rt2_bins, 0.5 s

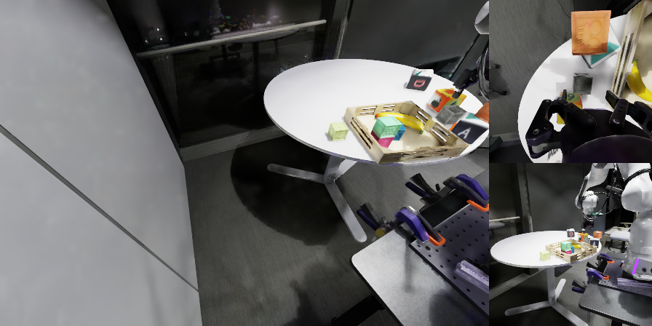R 422 -490 108, -2 2 -100, 35 94 2, 88. Camera 139 544 543, 65 -24 -72, -43 -90 -8

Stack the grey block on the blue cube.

0 128 127 128 127 128 127 1
